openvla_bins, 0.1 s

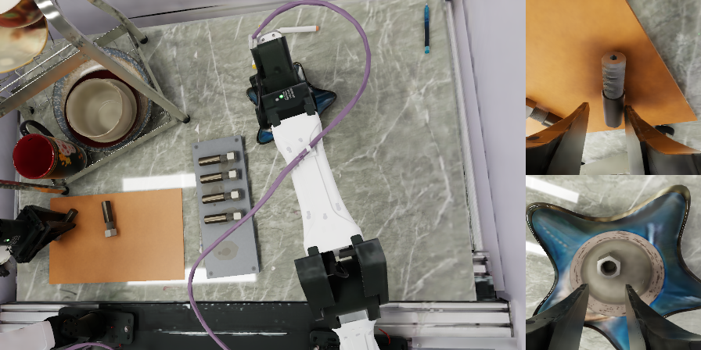R 45 -161 668, -3 -39 92, 92 -38 -13, 39. L -502 123 753, 32 23 92, -76 -52 39, 38. Camera 707, -14 -10 -98

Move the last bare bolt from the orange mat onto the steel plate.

128 128 128 128 128 128 112 128 128 128 128 128 128 110
